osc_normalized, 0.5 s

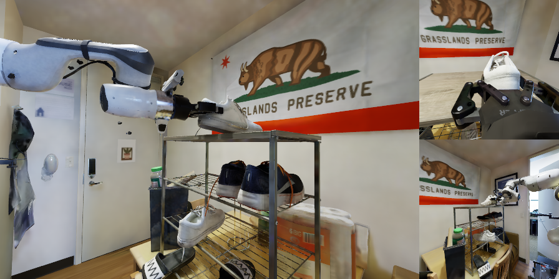R 670 -73 708, 99 -16 1, -16 -99 0, 85. Camera 264 -516 594, 65 76 3, 76 -65 2

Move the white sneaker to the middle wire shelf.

[-0.036, 0.005, 0.111, -0.006, -0.021, 0.000, -0.04]
